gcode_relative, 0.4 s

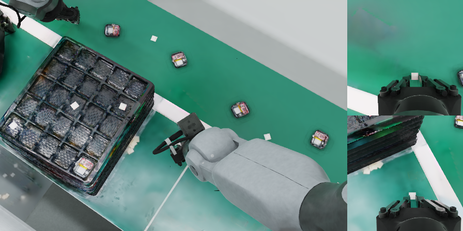R 387 -96 14, 13 33 -93, 93 -37 0, 14. L 536 360 9, 34 12 -93, 32 -95 0, 22. Camera 165 -222 973, 28 18 -94, 55 -84 0

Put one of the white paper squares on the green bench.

T1 G91 G1 X-0.1 Y0.4 Z0.1 A0.4 B0.4 C0.0 S22.7
T2 G91 G1 X-0.2 Y-0.5 Z-1.9 A-0.4 B-0.1 C0.1 S12.9
